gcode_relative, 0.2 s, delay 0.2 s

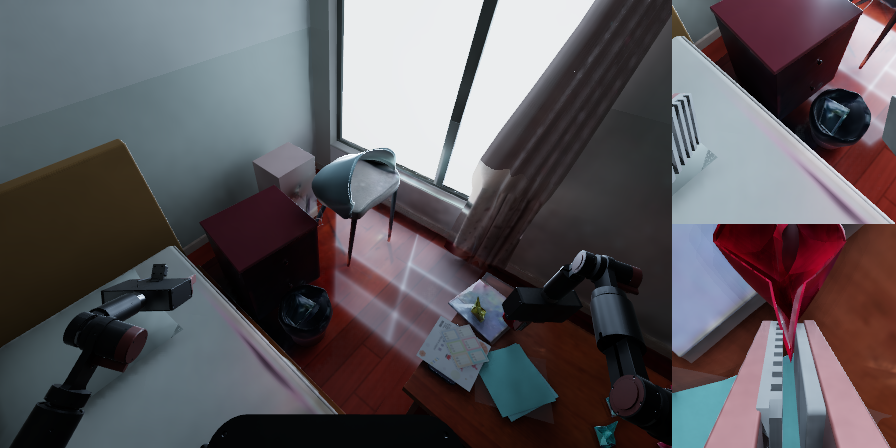R 507 -499 62, 3 2 -100, -5 -100 -2, 4. L 549 391 215, 75 -1 -66, 1 -100 2, 70. Base. Camera 106 0 881, 69 0 -72, 0 -100 0

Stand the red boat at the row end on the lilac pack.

T1 G91 G1 X5.1 Y2.9 Z1.5 A0.0 B0.0 C0.4 S3.6
